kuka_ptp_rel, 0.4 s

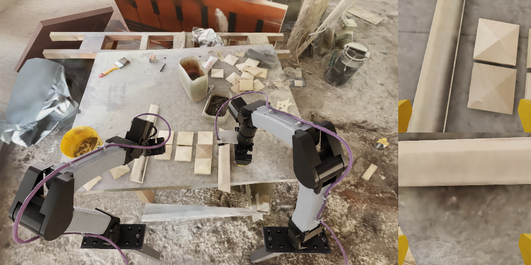R joints 27 109 80 -59 -3 -60, 311 -142 73, -1 6 -100, 100 -6 -2, 93. L joints -22 81 43 -20 -13 -25, 320 222 88, 55 2 -83, 11 -99 5, 90. Camera -121 -6 843, 56 3 -83, 2 -100 -2

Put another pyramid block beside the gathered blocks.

R: GRIP(92.9)
L: PTP_REL {A1 13.91, A2 -8.43, A3 -8.01, A4 -1.35, A5 -2.25, A6 -5.09}
L: GRIP(90.8)
